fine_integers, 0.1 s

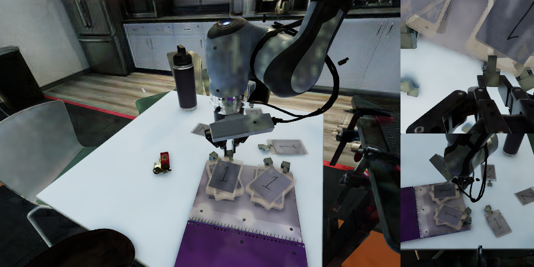R 532 120 64, 0 -12 -99, 85 52 -6, 22. Camera 403 541 467, 37 -70 -61, -91 -42 -7
53222,12012,6393,15011,26871,-1609,2184

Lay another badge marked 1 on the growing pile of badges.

53190,12028,6394,15006,26862,-1613,0
